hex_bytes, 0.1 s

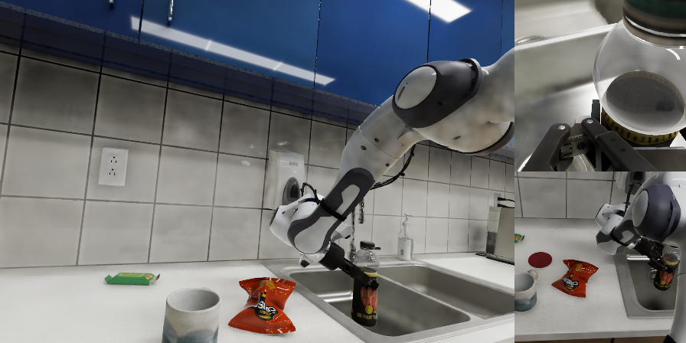R 356 251 781, 87 49 5, 7 -1 -100, 68. Camera 291, -1 -6 100, 100 -9 0

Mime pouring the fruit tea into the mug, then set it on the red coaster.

8B88517B28017F7803ADC
